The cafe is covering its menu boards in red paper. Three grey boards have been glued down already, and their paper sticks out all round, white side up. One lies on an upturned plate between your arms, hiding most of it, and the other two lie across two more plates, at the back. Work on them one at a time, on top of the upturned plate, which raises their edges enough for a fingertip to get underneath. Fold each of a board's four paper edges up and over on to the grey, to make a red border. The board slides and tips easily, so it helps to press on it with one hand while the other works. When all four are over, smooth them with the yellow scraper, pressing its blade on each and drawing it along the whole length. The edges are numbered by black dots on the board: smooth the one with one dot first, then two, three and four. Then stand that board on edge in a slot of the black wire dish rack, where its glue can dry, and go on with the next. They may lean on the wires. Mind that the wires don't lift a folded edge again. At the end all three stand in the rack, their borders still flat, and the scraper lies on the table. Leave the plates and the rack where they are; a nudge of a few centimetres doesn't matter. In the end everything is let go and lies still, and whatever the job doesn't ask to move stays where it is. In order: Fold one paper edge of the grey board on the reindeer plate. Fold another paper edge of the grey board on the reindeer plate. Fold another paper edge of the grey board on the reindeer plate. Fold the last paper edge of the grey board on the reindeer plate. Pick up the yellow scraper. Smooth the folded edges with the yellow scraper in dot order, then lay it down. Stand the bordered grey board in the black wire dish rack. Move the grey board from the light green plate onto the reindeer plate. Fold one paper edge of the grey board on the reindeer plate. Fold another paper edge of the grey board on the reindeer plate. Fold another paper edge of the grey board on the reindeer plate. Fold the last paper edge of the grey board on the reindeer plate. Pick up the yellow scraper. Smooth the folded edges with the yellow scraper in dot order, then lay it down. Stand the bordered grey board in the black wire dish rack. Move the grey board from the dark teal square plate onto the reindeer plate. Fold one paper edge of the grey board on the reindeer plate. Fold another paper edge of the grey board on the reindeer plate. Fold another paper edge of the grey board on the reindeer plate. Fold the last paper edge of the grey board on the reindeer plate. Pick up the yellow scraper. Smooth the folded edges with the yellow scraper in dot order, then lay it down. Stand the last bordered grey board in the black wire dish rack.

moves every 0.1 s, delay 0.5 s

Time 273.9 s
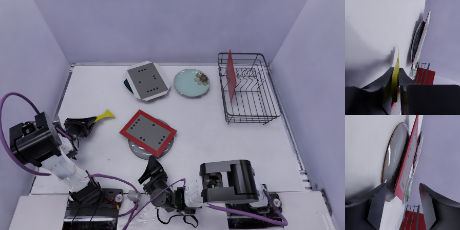C558 R482703324440526576482404519051 L412705376516537591507407537007

hold
hold
hold
hold
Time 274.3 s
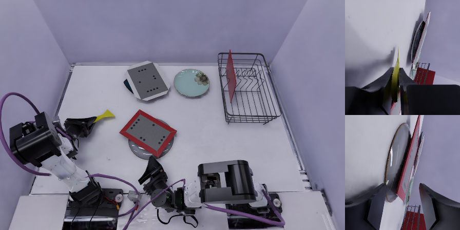C558 R481704324440526576482403519051 L412705376516537591507407537007

R503500507499502500500 L500500500500500500538
R506500514499504501500 L500500500500500500538
R509500521499506501500 L500500500500500500532
R511500526500508501500
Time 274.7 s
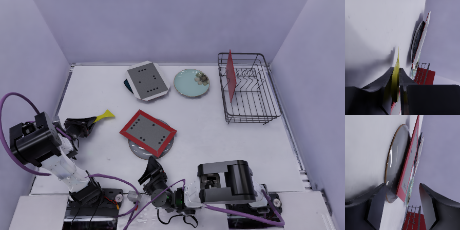C558 R481704324440526575483403519051 L412705376516537591507407537007

R513499530500509501500 L499501496492500502500
R512500529500509500500 L499502493485500503500
R509500521500506500500 L497500491479500506500
R506500514500504500500 L494498492477500509500
